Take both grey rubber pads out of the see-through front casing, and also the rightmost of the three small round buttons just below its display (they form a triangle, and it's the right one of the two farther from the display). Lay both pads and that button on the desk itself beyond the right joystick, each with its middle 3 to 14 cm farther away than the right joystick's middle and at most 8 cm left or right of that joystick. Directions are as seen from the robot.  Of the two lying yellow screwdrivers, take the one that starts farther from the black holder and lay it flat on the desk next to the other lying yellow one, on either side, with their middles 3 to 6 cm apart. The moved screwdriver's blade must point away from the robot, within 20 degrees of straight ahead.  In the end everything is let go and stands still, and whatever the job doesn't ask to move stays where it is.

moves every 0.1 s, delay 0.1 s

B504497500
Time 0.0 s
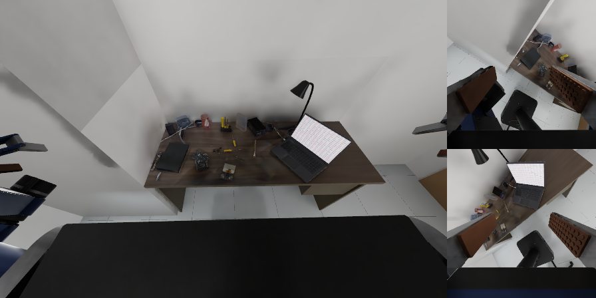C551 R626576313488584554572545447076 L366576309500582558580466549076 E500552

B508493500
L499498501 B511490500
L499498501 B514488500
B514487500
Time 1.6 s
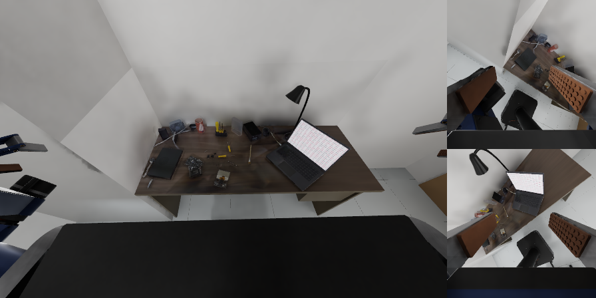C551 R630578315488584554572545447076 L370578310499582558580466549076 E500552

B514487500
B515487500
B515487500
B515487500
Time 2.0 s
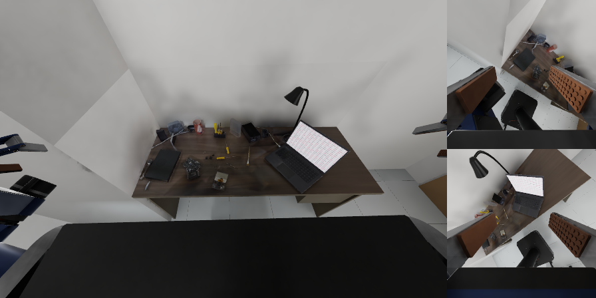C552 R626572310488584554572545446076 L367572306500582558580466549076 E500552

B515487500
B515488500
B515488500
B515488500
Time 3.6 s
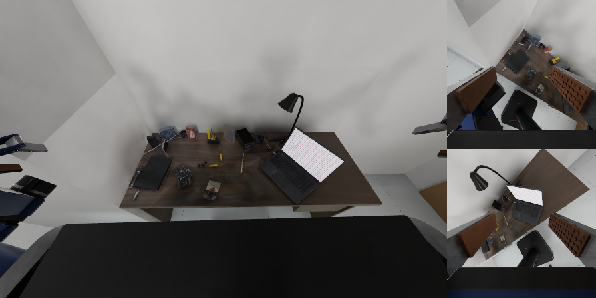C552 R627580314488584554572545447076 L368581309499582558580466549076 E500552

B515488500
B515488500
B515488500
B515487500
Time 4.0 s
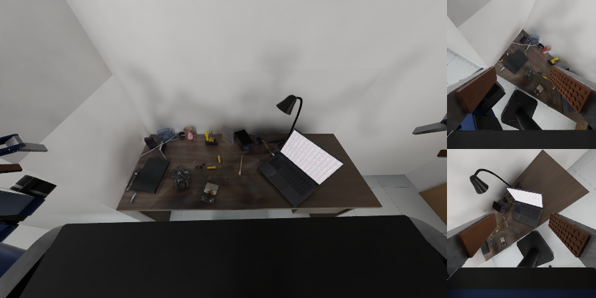C551 R628576313487584553572545447076 L368576307499582558580466549076 E500552

B515487500
B515487500
B515487500
B515487500
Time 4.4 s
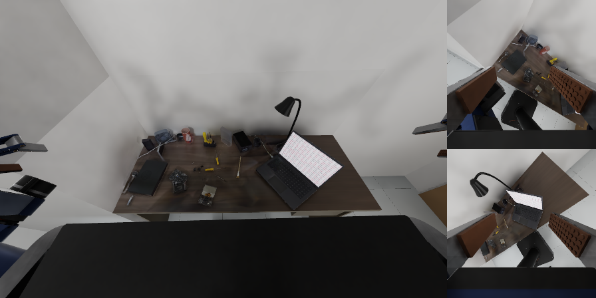C552 R627576311487584553573545448076 L367576303499582558579466550076 E500552

B515487500
B515488500
B514488500
B514488500
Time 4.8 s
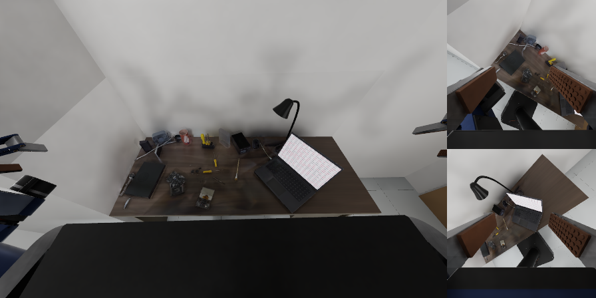C551 R627580313488584554572545446076 L368580310500582558580466549076 E500552

B514487500
B515487500
B515487500
B515487500
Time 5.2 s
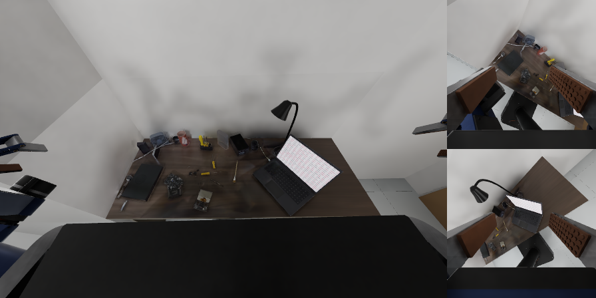C553 R630578314487584553573545448076 L370578305499582558579466550076 E500552

B515488500
B515488500
B515488500
B515487500
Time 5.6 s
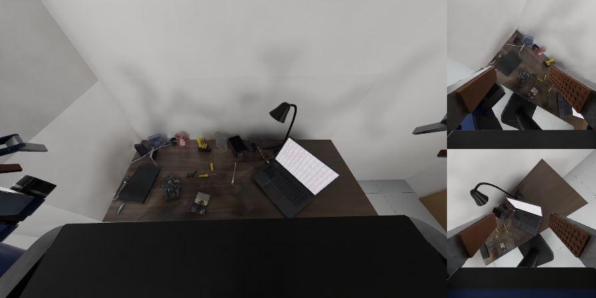C551 R630579311488584554572545447076 L370579307500582558580466549076 E500552

B515487500
B515487500
B515487500
B515487500
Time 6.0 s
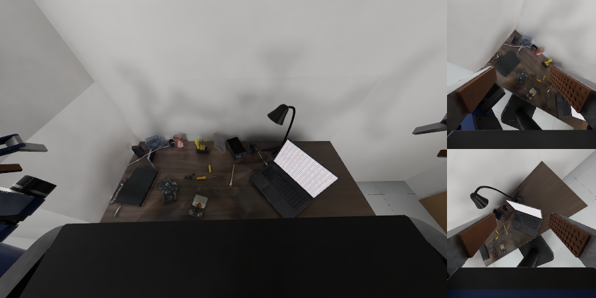C552 R629577311488584554572545446076 L369577307500582558580466549076 E500552

B515487500
B515488500
B514488500
B514488500
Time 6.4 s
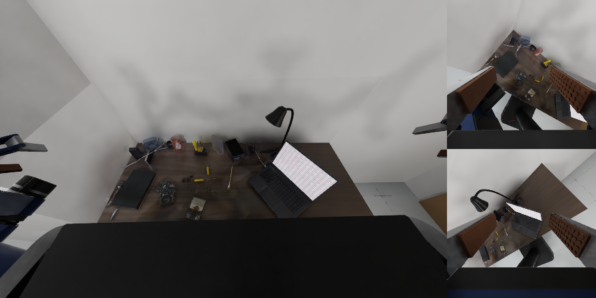C552 R626573311488584554572545447076 L367574307499582558580466549076 E500552

B514487500
B515487500
B515487500
B515487500
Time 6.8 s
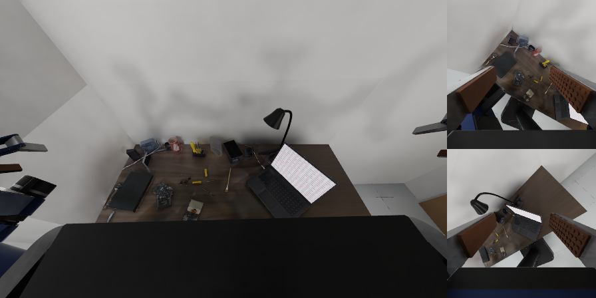C552 R628576313488584554572545446076 L368577309500582558580466549076 E500552

B515488500
B515488500
B515488500
B515487500
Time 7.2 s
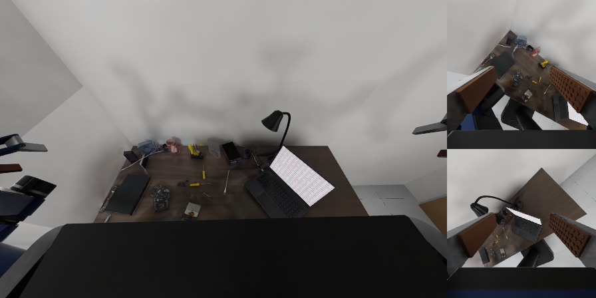C552 R627576312488584554572545447076 L367577308500582558580466549076 E500552

B515487500
B515487500
B515487500
B515487500
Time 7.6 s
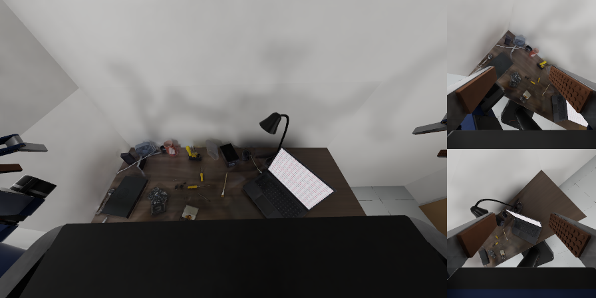C552 R633573315487584553572545447076 L373573309499582558580466549076 E500552

B515488500
B515488500
B515488500
B514487500
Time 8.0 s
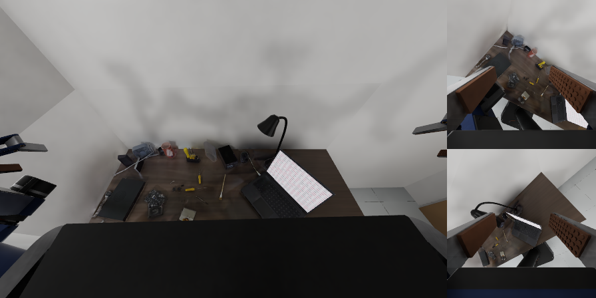C551 R628577313488584554572545447076 L368577309500582558580466549076 E500552

B514487500
B514487500
B515487500
B515488500
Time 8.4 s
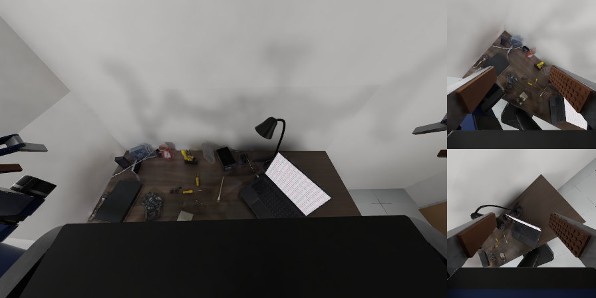C552 R628577313487584553572545447076 L369578307499582558580466550076 E500552

B515488500
B515488500
B515487500
B511490500
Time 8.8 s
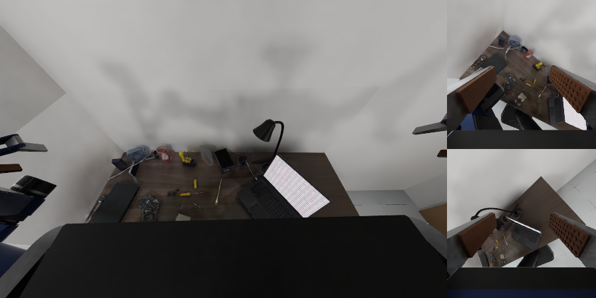C551 R624573310488584554572545447076 L365573305499582558580466549076 E500552

B507494500
B504497500
hold
hold
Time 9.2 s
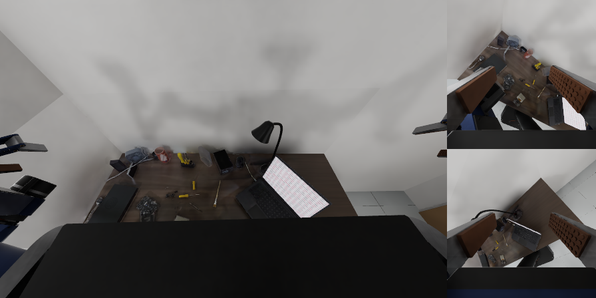C552 R627576311488584554572545447076 L367576307500582558580466549076 E500552

hold
hold
L499508510499500500471
L498516520498500500471
L498526524495500500481
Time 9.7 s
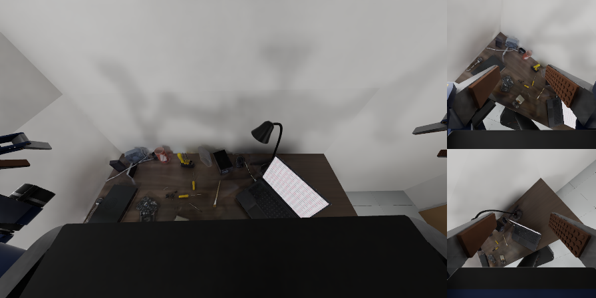C552 R627576311488584554572545447076 L367578312500581558580465549048 E500552

L499521515495500500500
L497525514494500501500
L498519515497500501500
L500532512493500501500
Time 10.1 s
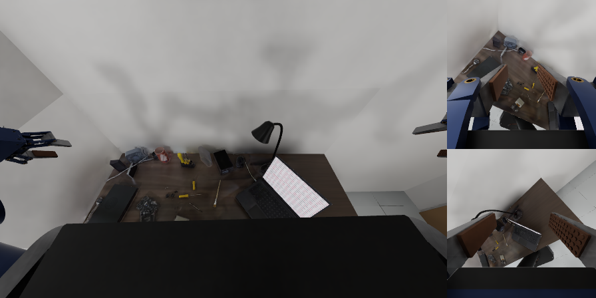C552 R627576311488584553572545447076 L366587320499584554580468550046 E500552

L507542523493501500500
L513554512490501501500
L517556502488501502500
L523551493489502501500
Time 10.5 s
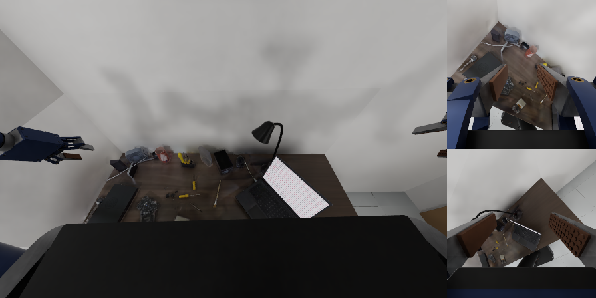C552 R627576311488584554572545447076 L372606329500589546581473553046 E500552

L529547486491503501500
L530543479492502501500
L532540474492503501500
L532537472493503500500
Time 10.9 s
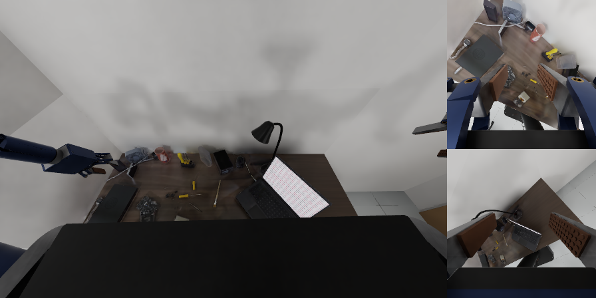C552 R627576311488584554572545447076 L386626320500594534582481554046 E500552

L532535472493503500500
L532536471493502501500
L534536471493503500500
L534535471493503500500
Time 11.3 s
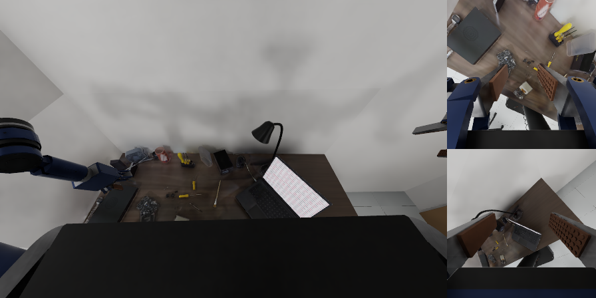C552 R627576311488584554572545447076 L398640310500597525583486554046 E500552

L534535471493503501500
L535536470493504500500
L535536471493503500500
L534536470493503500500
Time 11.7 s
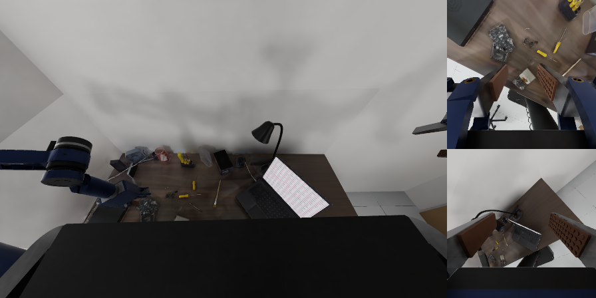C552 R627576311488584554572545447076 L411655299499599516584492553046 E500552

L536535469493503499500
L534535470493502500500
L533535470493503500500
L532537471493503500500
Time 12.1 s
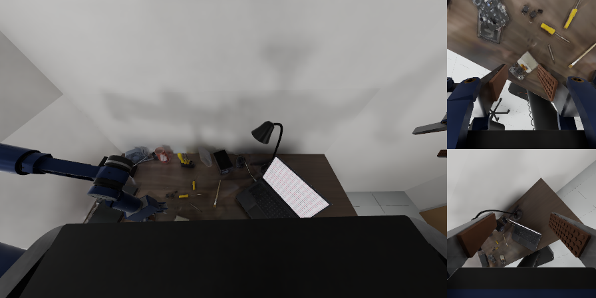C552 R627576311488584554572545447076 L426671287500600506586497551046 E500552

L530538472493502500500
L522542480495501500500
L512545488
L505534493
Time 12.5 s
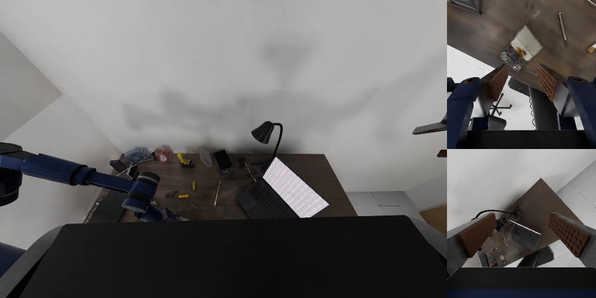C552 R627576311488584554572545447076 L434689280499600500587501550046 E500552

L501522496
L501512497
L500506499
L500502500
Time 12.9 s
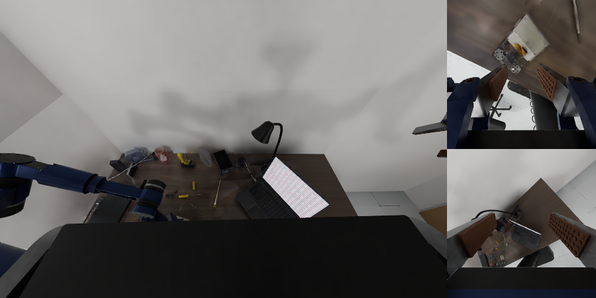C552 R627576311488584554572545447076 L435695279499600500587501550046 E500552

hold
hold
hold
L495509500500500500481
L489518500500501500481
